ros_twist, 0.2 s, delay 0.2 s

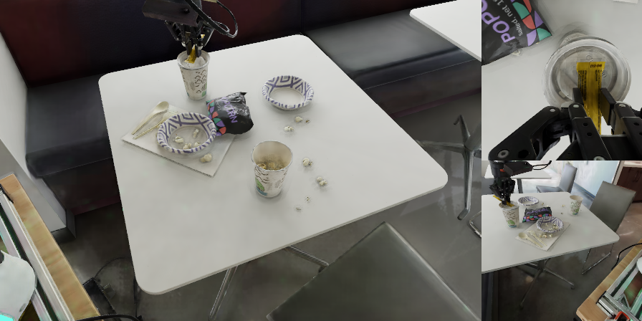R 645 279 138, 8 4 -100, -47 88 0, 23. Camera 185 -433 637, 44 49 -75, 75 -66 0

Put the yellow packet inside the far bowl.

twist: {linear: {x: -0.002, y: -0.001, z: 0.001}, angular: {x: 0.00, y: 0.00, z: 0.00}}
gripper: {position: 0.000}
